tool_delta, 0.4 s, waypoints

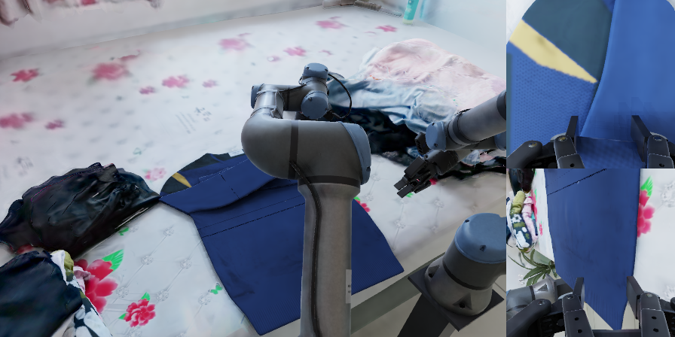R 428 756 770, -78 51 -36, 47 86 21, 43. L 164 820 1029, -8 100 -2, 57 3 -82, 51. Camera 866, 0 66 75, 100 0 0

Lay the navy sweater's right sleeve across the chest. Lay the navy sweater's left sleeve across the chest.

R500500500500500500499 L501501515500500500466
